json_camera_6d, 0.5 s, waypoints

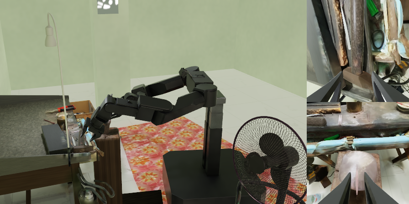R -267 92 1953, -75 67 1, -28 -32 90, 22. L -337 179 1662, -56 74 37, 82 46 34, 49. Base. Camera 798, 0 -94 -34
{"right": {"position": [-0.267, 0.092, 1.953], "rotation": [-0.604, -0.673, -0.428, -0.280, -0.324, 0.904], "gripper": 0.022}, "left": {"position": [-0.337, 0.179, 1.662], "rotation": [-0.080, -0.494, 0.866, 0.822, 0.459, 0.338], "gripper": 0.049}, "base": [0.000, 0.000, 0.000]}

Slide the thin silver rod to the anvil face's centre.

{"right": {"position": [-0.266, 0.092, 1.953], "rotation": [-0.606, -0.667, -0.433, -0.285, -0.327, 0.901], "gripper": 0.000}, "left": {"position": [-0.337, 0.179, 1.662], "rotation": [-0.081, -0.495, 0.865, 0.821, 0.458, 0.339], "gripper": 0.049}, "base": [0.000, 0.000, -0.004]}
